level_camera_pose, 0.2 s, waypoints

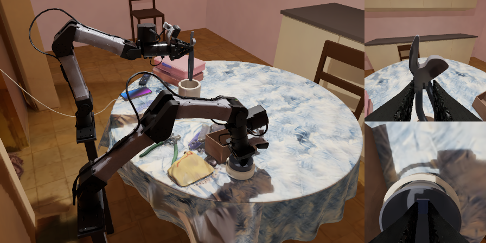R 221 731 792, 22 97 8, 32 1 -95, 16. L 30 442 1176, 97 4 25, 25 6 -97, 28. Camera 770, 0 57 82, 100 0 0
R555683448522597508532501405016 L507610544597504525525506403028

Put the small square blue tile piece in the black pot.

R555682448523597508532500405000 L508612544597507525525505403000
